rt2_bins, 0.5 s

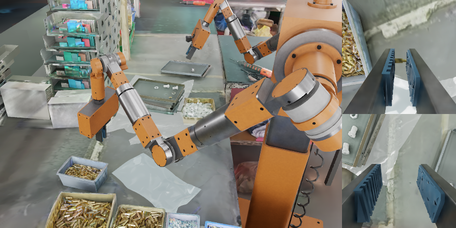R 486 -469 187, 41 15 -90, 34 -94 0, 37. L 598 172 119, 16 -10 -98, -7 -99 9, 12. Camera 75 867 760, 30 -78 -55, -94 -35 0

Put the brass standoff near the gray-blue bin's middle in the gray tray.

0 128 128 128 128 128 128 146 117 25 139 114 82 52 240
